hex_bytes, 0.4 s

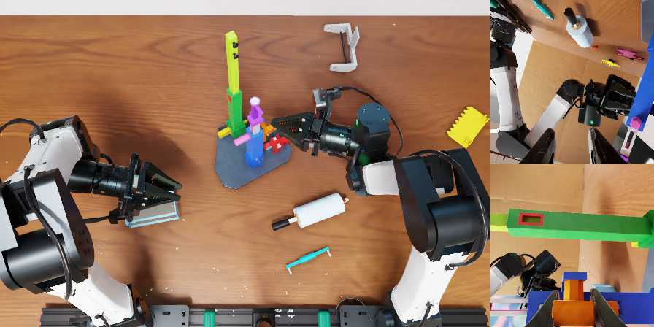R 66 770 354, -95 9 28, 11 99 6, 18. L -136 749 209, 93 36 -8, -5 32 95, 21. Camera 909, 0 94 33, 100 0 0

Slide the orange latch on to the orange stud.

8017FD80180C8107F4FFF800800800800800800C62
